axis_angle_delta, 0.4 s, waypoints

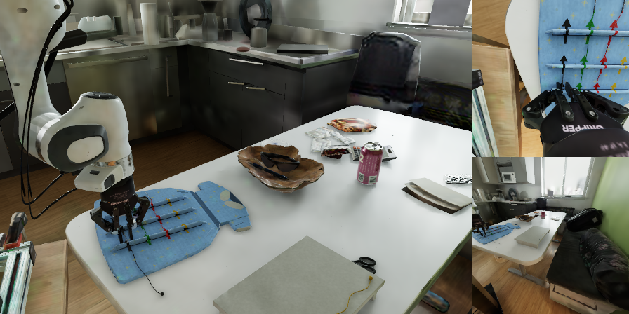R 277 234 26, 1 0 -100, 99 11 1, 20. Camera 277 -510 572, 32 84 -44, 93 -36 0

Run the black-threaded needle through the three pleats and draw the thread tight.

position: 0.1 0.2 -0.6; rotation: -0.75 0.66 0.03 0.2; gripper: 2.0
